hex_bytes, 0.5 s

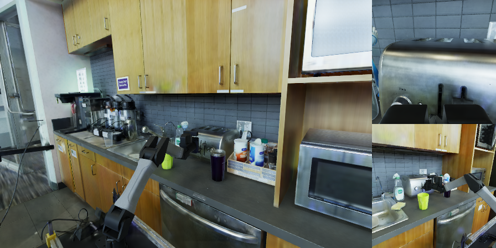R 72 391 1165, 46 -1 89, 89 0 -46, 0. Camera 495, -1 19 98, 100 3 0

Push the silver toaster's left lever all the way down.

6F47F97BD8016D37F8FFF
